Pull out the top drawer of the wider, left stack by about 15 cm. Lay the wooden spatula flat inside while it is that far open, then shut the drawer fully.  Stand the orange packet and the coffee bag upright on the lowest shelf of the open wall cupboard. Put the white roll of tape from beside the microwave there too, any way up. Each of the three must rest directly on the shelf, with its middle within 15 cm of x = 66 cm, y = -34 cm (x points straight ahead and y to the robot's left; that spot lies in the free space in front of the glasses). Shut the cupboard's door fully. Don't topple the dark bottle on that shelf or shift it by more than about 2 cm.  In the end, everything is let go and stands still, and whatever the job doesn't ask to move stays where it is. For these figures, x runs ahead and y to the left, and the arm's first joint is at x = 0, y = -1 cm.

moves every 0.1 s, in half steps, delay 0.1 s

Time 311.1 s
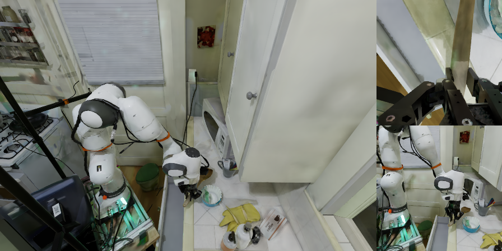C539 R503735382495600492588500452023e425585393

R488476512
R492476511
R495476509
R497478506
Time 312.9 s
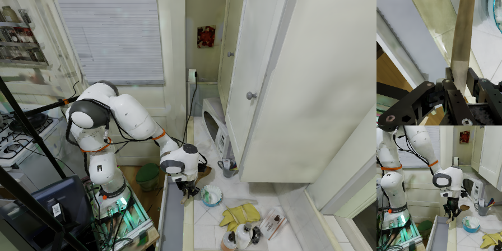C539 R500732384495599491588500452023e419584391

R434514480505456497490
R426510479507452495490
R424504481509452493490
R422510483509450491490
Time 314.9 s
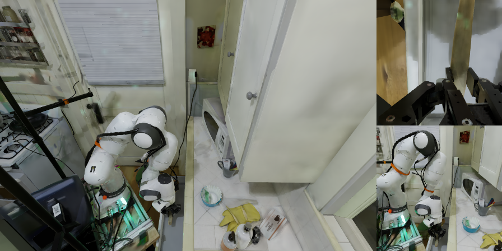C539 R475778378503600493600497503023e464611393

R525578496
R523564497
R518552499
R514542500
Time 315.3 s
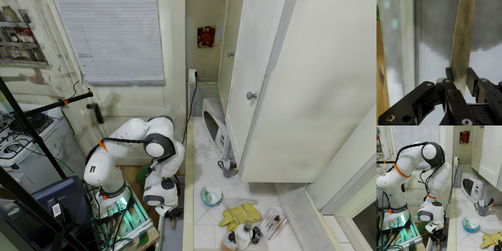C539 R478790378502600493600498504023e473624393

R510530499
R506526501
R504524501
R504524503
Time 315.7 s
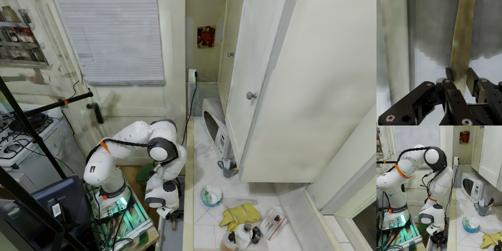C539 R480795378503600493600498504023e475629393

R504524503
R504524503
R502518502
R502512500
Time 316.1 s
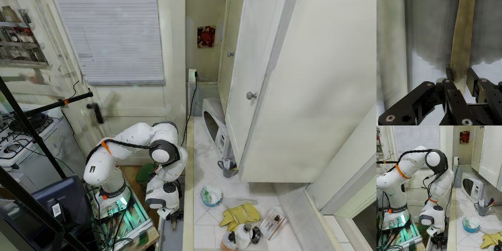C539 R480798378503600493600498504023e476632393

R502506500
hold
hold
hold
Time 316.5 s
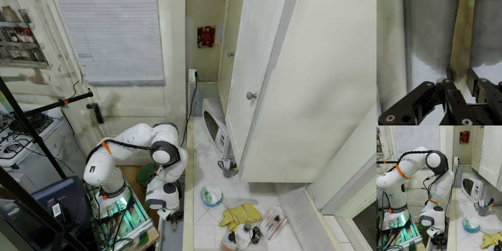C539 R480798378503600493600497504023e477633392

hold
hold
hold
hold
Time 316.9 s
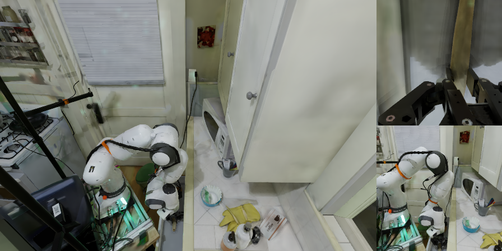C539 R480799378504600494600496502023e477634391

hold
hold
hold
hold
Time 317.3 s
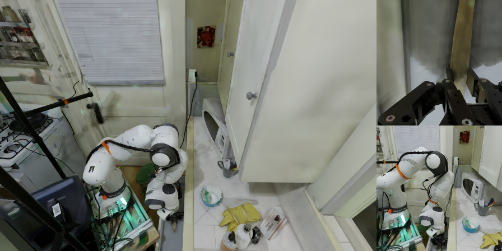C539 R480799378504600494600496503023e477634390

hold
R498500500500498500514
R498500500500498500512
R498500500500498500512
R498500500500500500505
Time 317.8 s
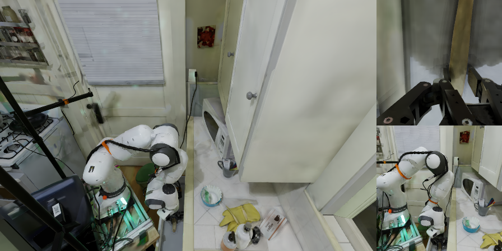C539 R480799378504600494600496503030e477634390

hold
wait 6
R493470503
R487442506
R474412529498494502500
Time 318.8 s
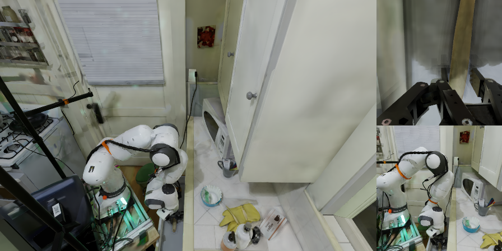C539 R480798378504600494600496504035e477633391

R467390548493488503500
R467378574485476508500
R471376591478466513500
R471380603474460514500
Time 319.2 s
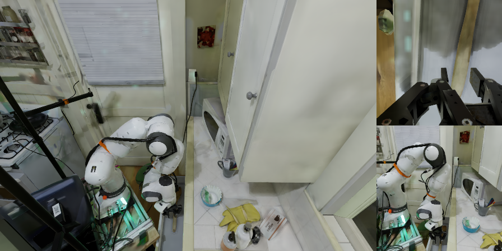C539 R476788384504599491599497511035e470623400

R474384607474456514500
R464402596474456514465
R456422581475456517465
R444444563475458517468
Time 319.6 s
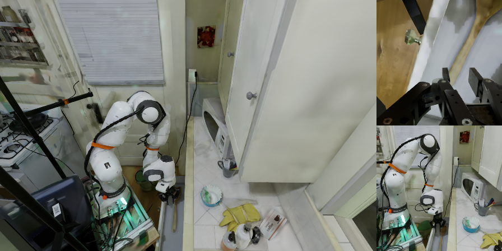C539 R473774398501597476594507533027e450609428

R440462552475458517477
R437474543475458517487
R440480540476458515500
R444484538474458514500
